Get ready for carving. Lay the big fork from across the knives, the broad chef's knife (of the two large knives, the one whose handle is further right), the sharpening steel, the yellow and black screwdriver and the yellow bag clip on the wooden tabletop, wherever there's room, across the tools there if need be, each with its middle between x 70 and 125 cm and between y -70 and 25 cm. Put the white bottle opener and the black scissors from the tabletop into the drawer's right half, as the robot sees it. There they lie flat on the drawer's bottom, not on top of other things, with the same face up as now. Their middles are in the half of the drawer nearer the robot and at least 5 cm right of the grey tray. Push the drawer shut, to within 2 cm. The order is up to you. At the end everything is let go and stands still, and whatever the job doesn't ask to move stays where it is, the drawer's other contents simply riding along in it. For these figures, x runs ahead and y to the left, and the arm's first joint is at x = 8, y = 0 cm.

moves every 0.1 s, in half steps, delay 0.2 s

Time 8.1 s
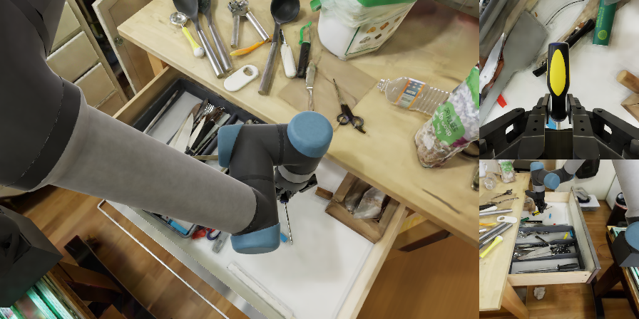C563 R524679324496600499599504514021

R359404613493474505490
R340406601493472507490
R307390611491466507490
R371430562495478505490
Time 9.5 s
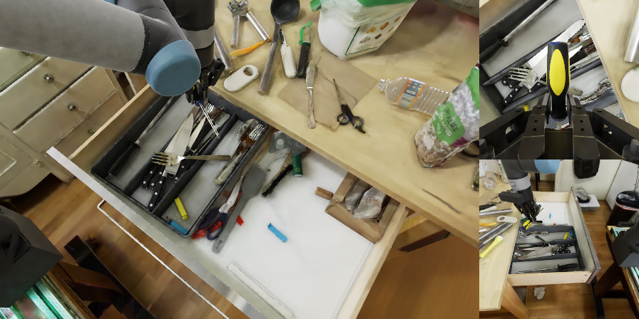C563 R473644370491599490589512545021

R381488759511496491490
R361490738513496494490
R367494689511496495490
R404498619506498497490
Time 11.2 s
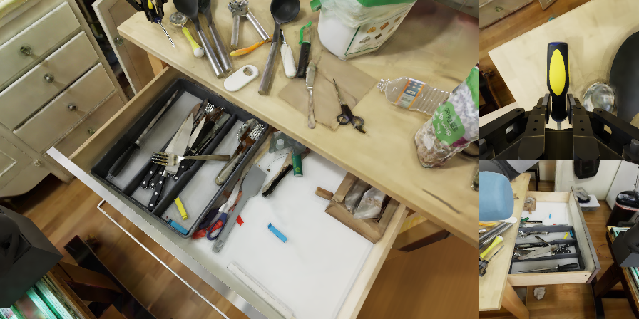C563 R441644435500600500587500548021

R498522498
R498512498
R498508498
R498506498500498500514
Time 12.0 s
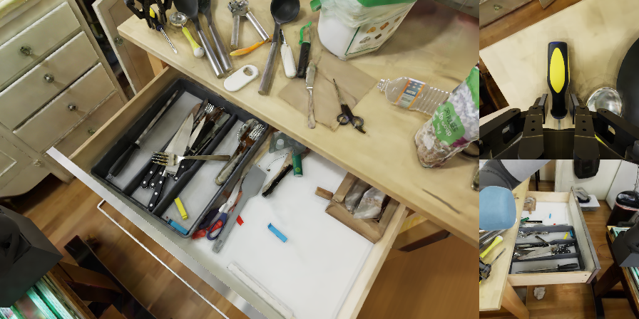C563 R441648435500600500587500549030

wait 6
R500488500
R500476500
R500466500
R502462500
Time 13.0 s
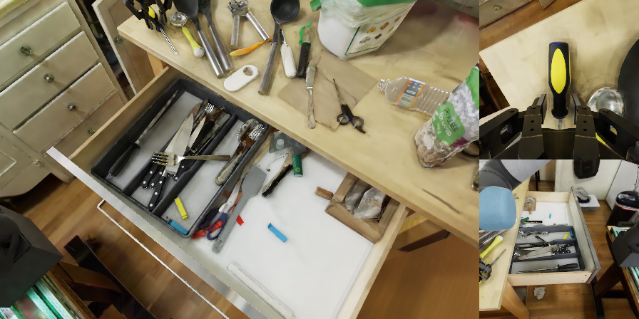C563 R441648435500600500587500549031

R502468502
R504466502502500500529
R504464502502500500529
R504464502502500500527
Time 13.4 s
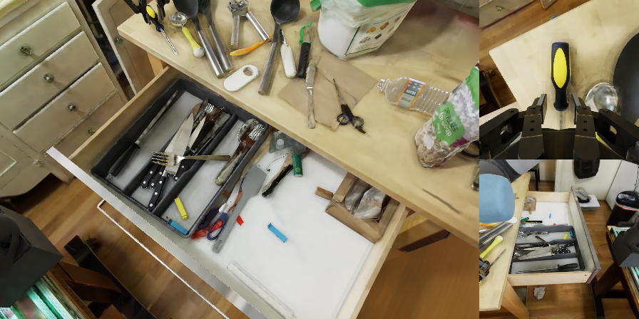C563 R441644435500600499587501549032

R504476502500500498515
R504486502
R504488502
R504490502
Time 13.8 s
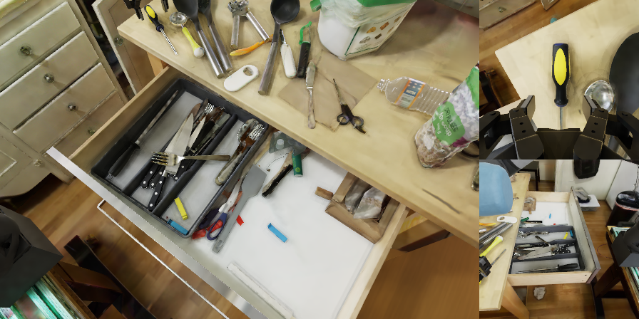C563 R440640435499600499587501549060

R504490502
R504492502
R502494500
hold
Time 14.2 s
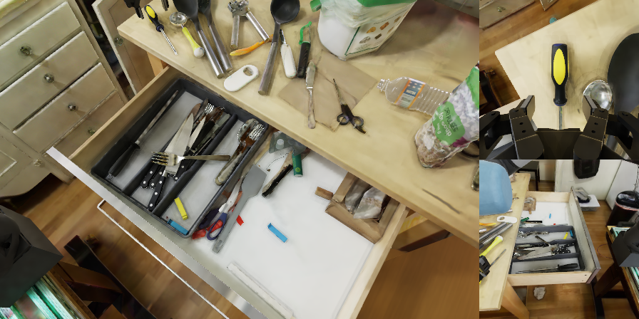C563 R441639435500600499587500549060

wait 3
R506500497500504500500
R526500489500514500500
R551500478500530500500
R577498465500546500500
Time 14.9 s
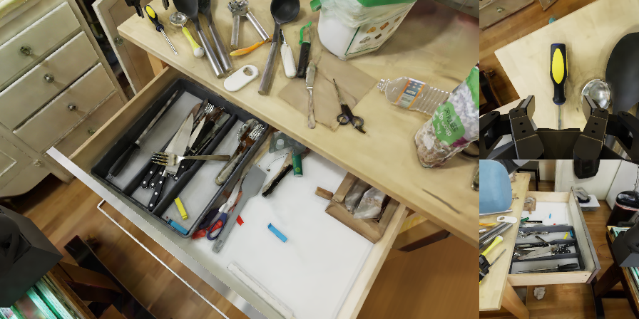C563 R442639435500600500588500547060

R597498452500558500500
R612498440500568500500
R622498429500576500500
R627496421500582500500
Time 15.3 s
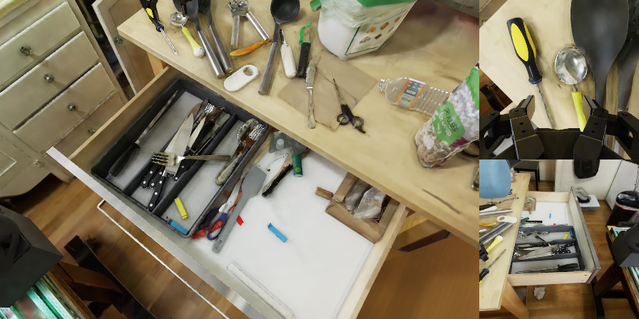C563 R456638428500600500598500519060

R628496413500586500500
R624496409500584500500
R617498406500582500500
R604500408500574500500
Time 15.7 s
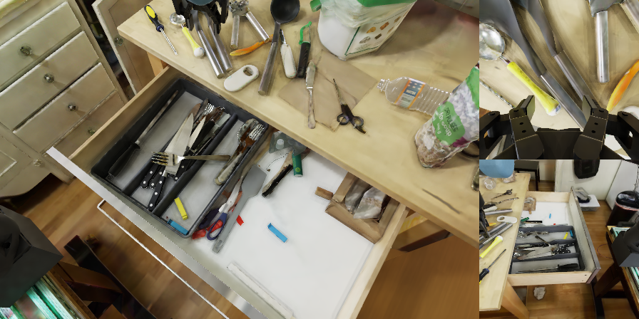C563 R479637413500600500595500467060

R589500415500568500500
R574500427500556500500
R555500445500542500500
R535502466500526500500
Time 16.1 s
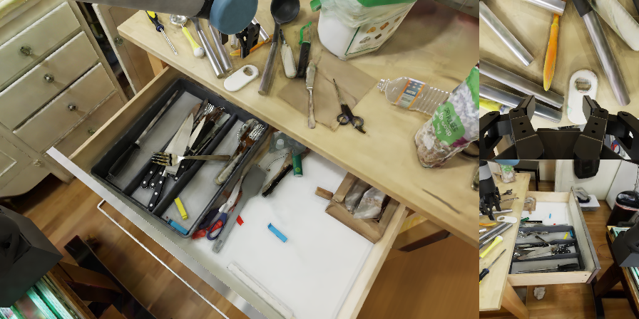C563 R498637397500600500570500428060

R514504486500512502500
R502504496
R500504500
R500506500
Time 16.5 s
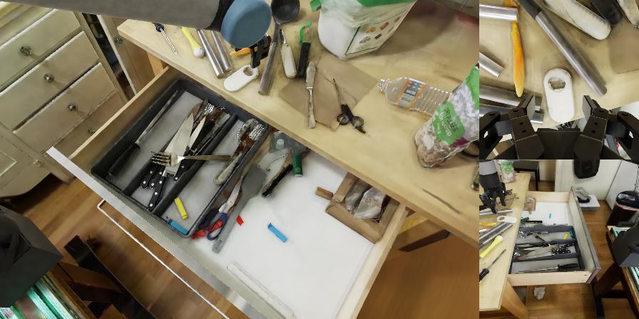C563 R503636391500600500557500418060

R500506500
R500506500
R500504500
hold
hold
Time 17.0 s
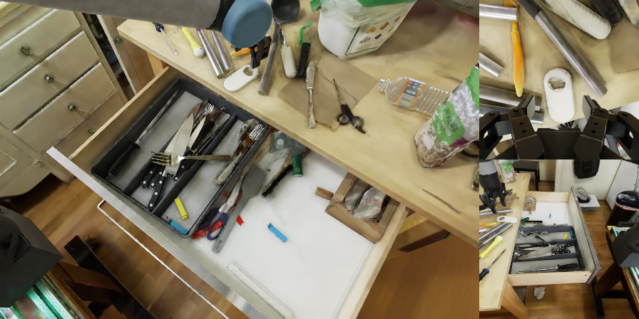C563 R503637391500600500557500418060

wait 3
R500512500
R500524500500498500500
R500534500
R500536500500496500500
R498536500
R498526500
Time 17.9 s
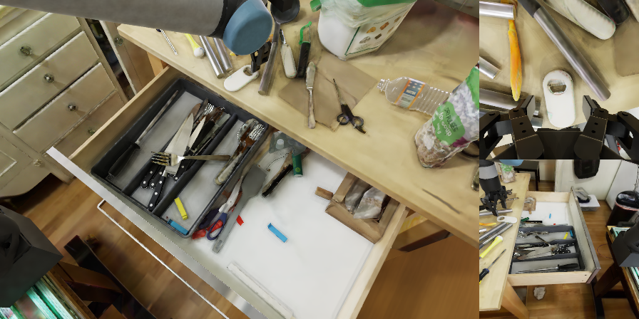C563 R504641391500600500558500419060

R498524500
R498526500
R496530499
R496528499
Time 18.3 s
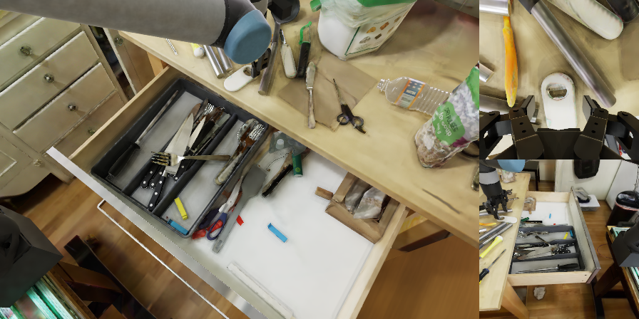C563 R504645391500600500559500419060

R496524499
R498518500
R498512500
R498506500
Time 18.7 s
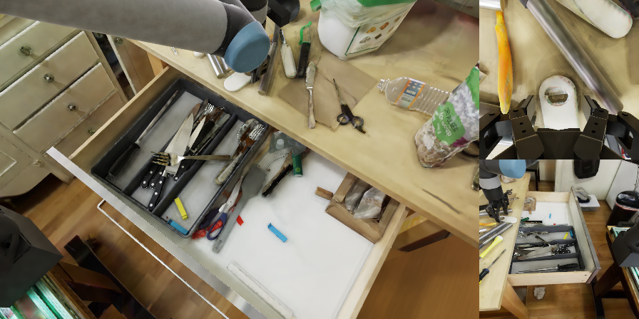C563 R504650391500600500559500419060

R498504500
R498502500
R498502500
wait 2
R498502500
hold
R498500500
R500496500
R500498500500500500460
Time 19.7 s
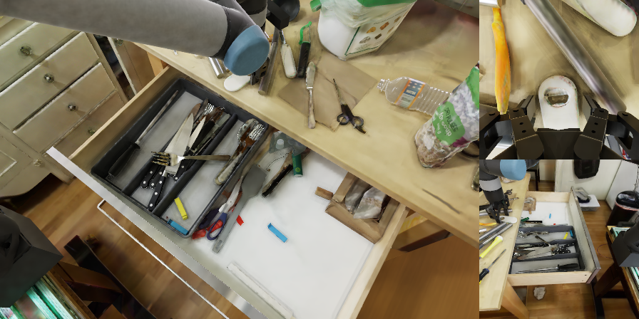C563 R504651391500600500559500419060

R500496500500500500460
R500496502500500498460
R500498500500500500460
R500498500500500500460
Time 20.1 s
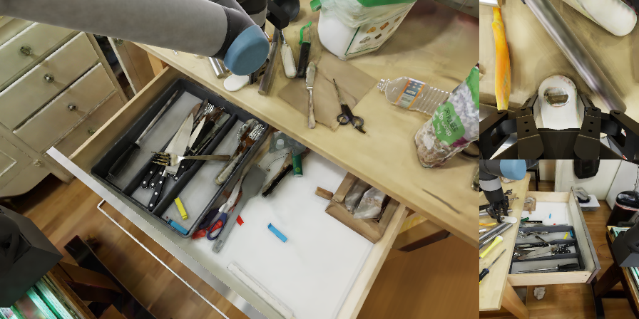C563 R503651391500600500559500419048

R500498500500500500460
hold
hold
hold
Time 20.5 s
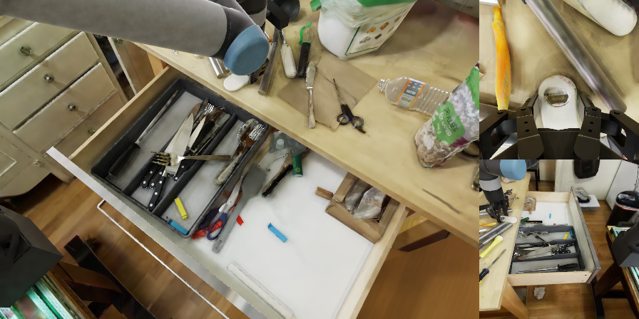C563 R503651391500600500559500419048

hold
R500486500
R500474500
R500464500
R502464502
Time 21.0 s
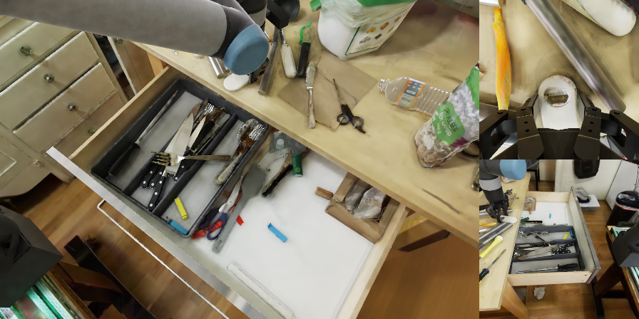C563 R503650391500600500559500419048

R502464502
R502476502
R502488500
R504496501
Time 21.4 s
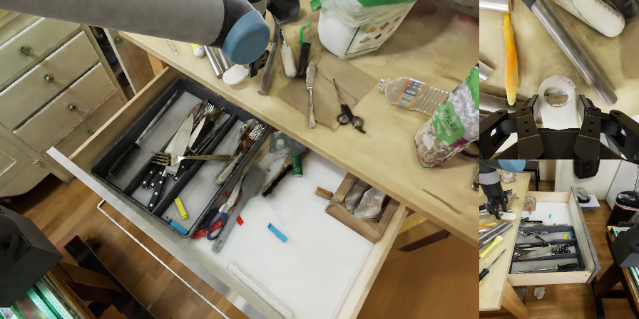C563 R503644391499600499559500419048

R504496501
R502496500
R502496500
hold
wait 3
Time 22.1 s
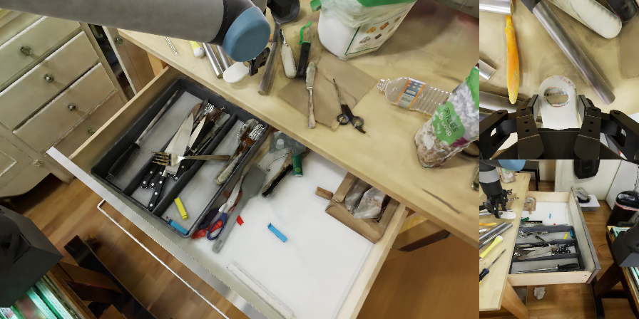C563 R503643391500600500559500419048

R513492457502510498490
R538478362502534496490
R548468278505554493490
R534472295503550494490
R512486393502526496490
R502498472500508500490
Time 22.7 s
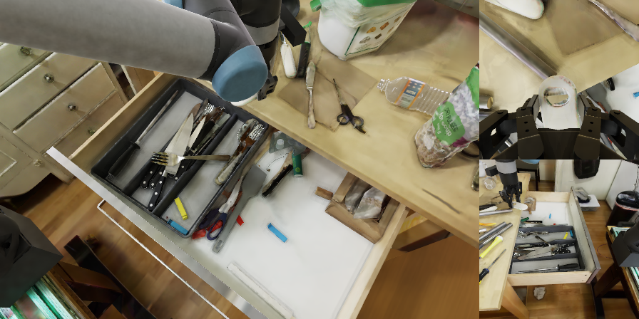C563 R509640365503600501540500408048

hold
hold
R498504500
R498504500
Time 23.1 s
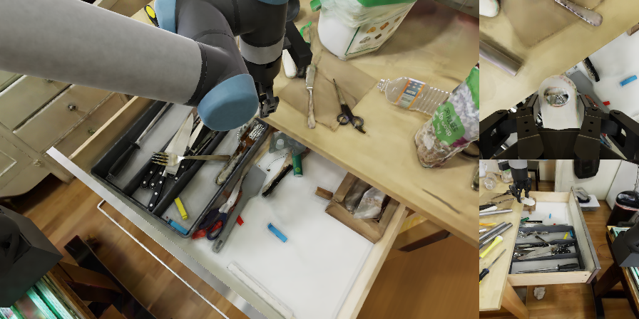C563 R510638356504600501533500406048

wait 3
R514528470500508500490
R544592391500532502490
R567672285499560504490
R548636329499548504490
R526654296501556504490
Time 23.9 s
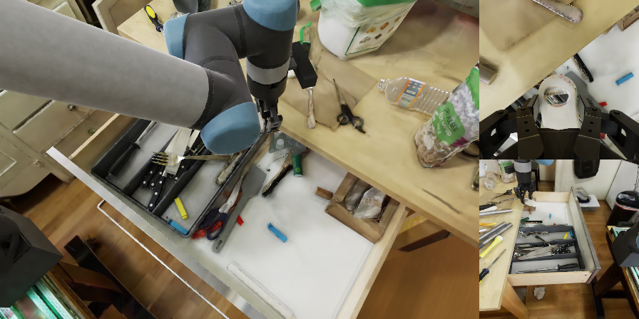C563 R515648345504600501521500402048

R499670268501566504490
R493646300499558504490
R473610347499546504490
R473574396500532502490
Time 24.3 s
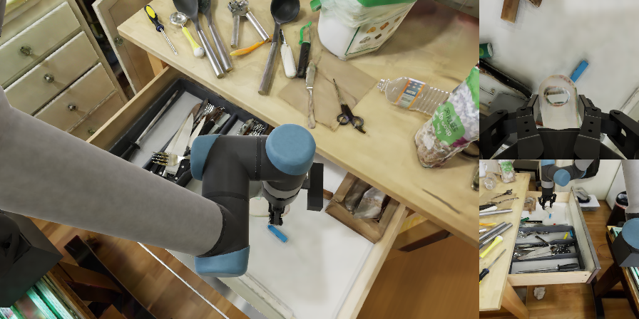C563 R520678304501600500482500402048

R477562412500526502490
R493516479
hold
hold
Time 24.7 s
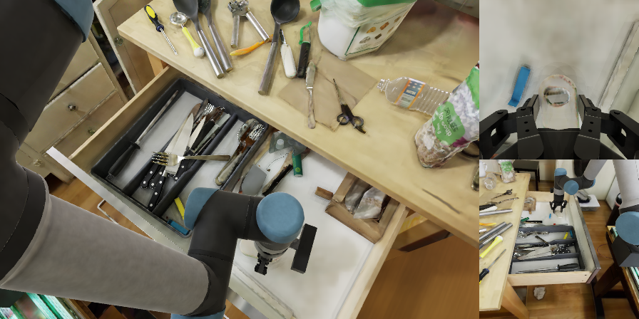C563 R516691287500600500464500407048

hold
R500512500
R500524500
R500532498
R502532498
R502528498
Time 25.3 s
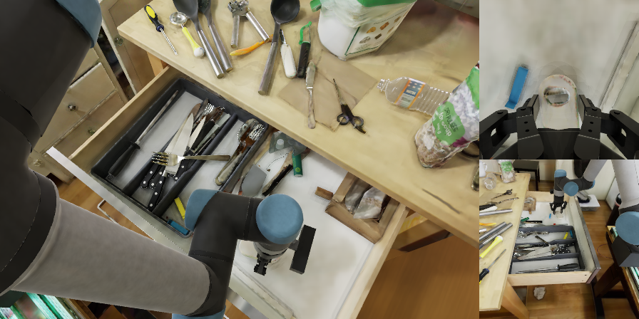C563 R516694287500600500464500407048

R502518500
R502508500
R504504499
R504502499500498500514
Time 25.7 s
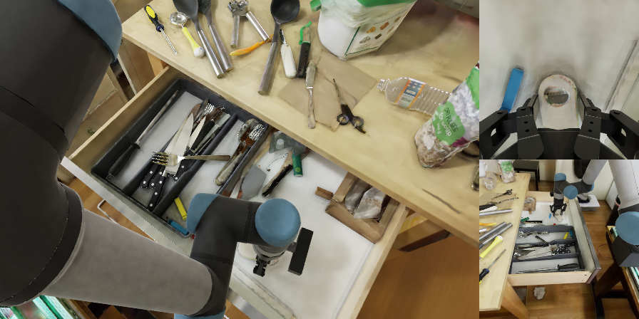C563 R515698287500600500464500407048

R502502498500498500510
R502500498500500500510
R502500498500500500505
hold
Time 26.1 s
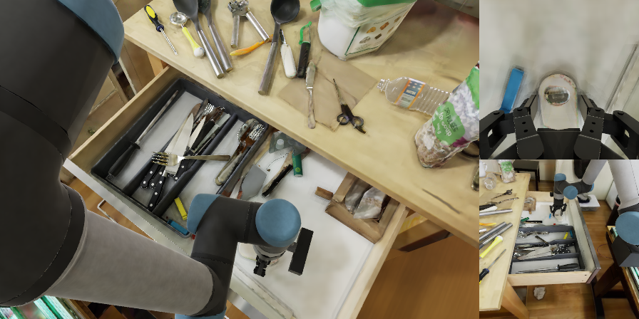C563 R516699286499600500465500407056

hold
hold
hold
hold
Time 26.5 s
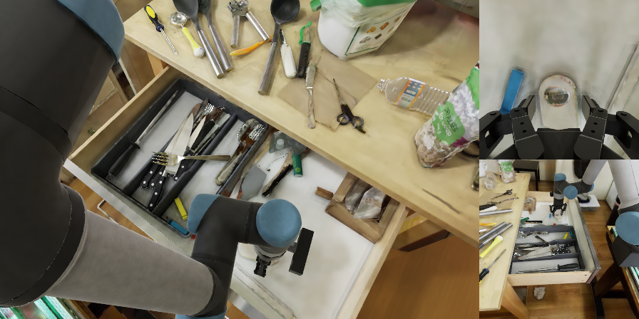C563 R516699286499600500465500406058

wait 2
R500488500
R500476500
R500466500
R500464500
R500470500
R502470500500500498471
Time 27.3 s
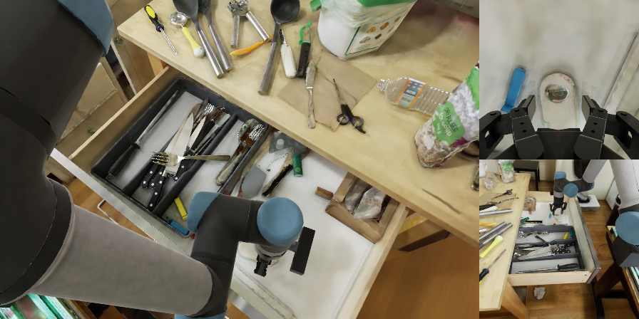C563 R516695286499600500465500406058

R500468500500500498471
R500470502500500498473
R500482502500500500488
R500492502
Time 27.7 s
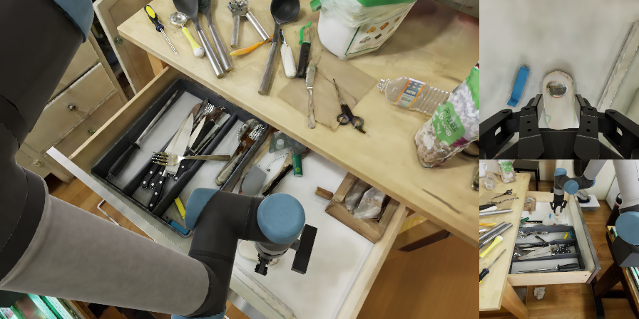C563 R516690286500600500465500406035

R500494500
R502494500
R502494502
R502494502
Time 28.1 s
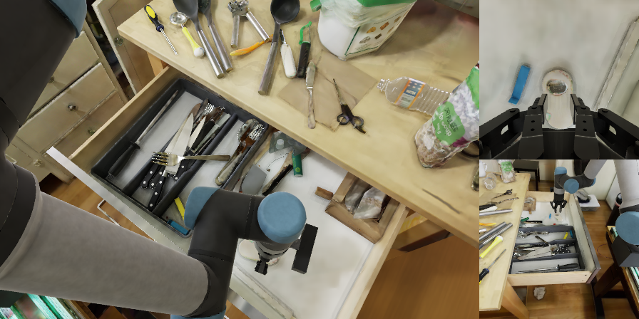C563 R516689286499600500464500407029

R500496502
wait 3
R496498503500502500500
R482496514500508500500
R462490531500516500500
R440486547500526500500
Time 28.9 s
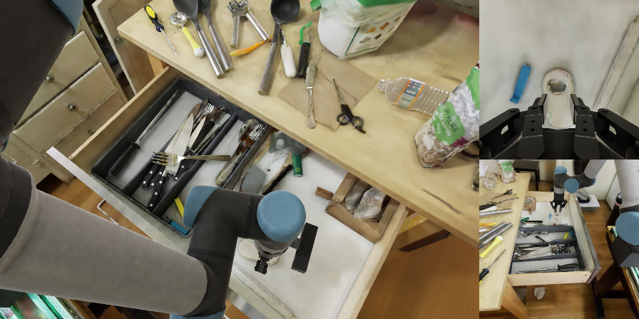C563 R515689287499600500464500407029

R422482557500532500500
R407480563500538498500
R395478565500540498500
R385478564500544500500
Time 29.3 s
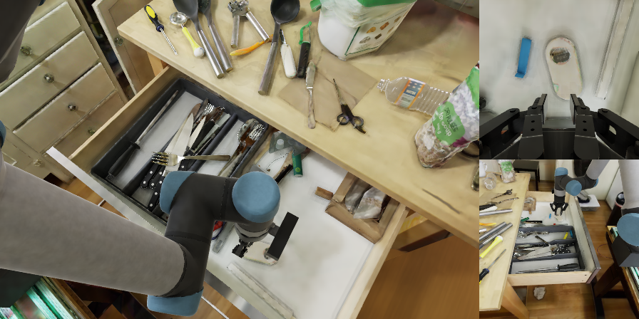C563 R504686295499600500449500414029

R383478562500544500500
R382478556500542500500
R387478548500540500500
R396480539500536500500
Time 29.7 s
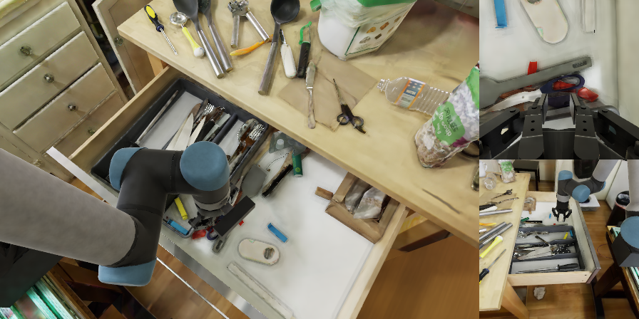C563 R482682307500600500427500431029

R413484531500532500500
R433490522500522500500
R460494513500514500500
R483498506
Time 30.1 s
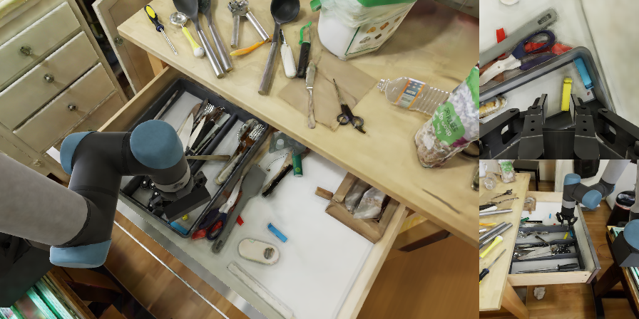C563 R464679314500600500414500449029

R496498501
hold
hold
hold
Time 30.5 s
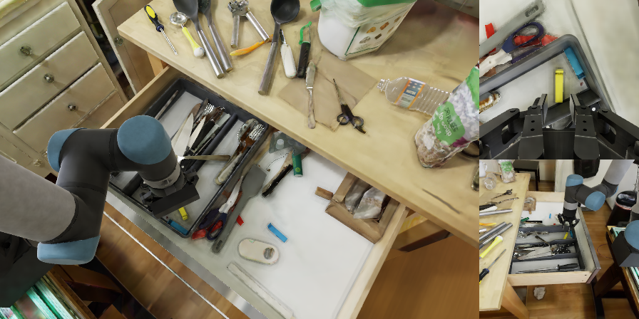C563 R461678315500600500412500453029

hold
R500514500
R500526500
R498534500
R500534500
R500534500500502500500
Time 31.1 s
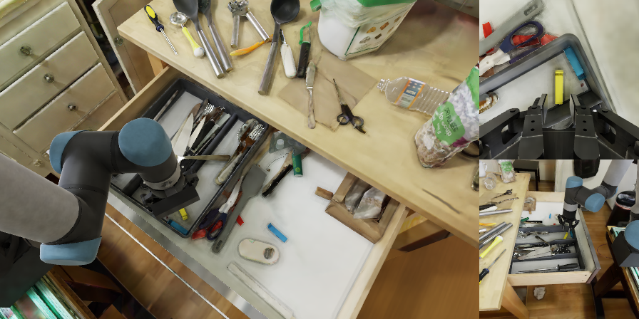C563 R460681315500600500412500453029

R500536502
R500534502
R500530500
R500530500
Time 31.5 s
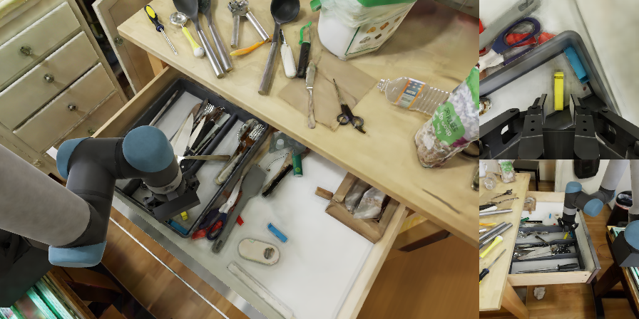C563 R460687315500600500411500454029

R500530500
R500530500
R502526500
R502522500
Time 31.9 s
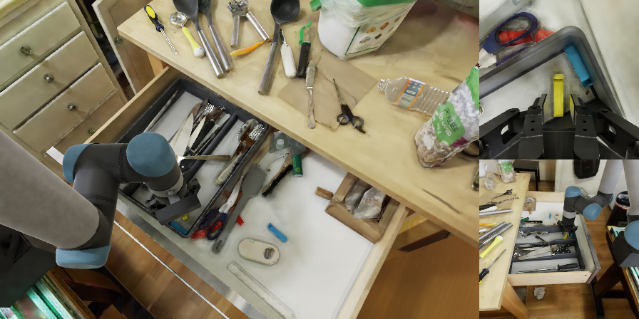C563 R460692315500600500411500454029

R502516500
R500512500
R500508500
R500506500
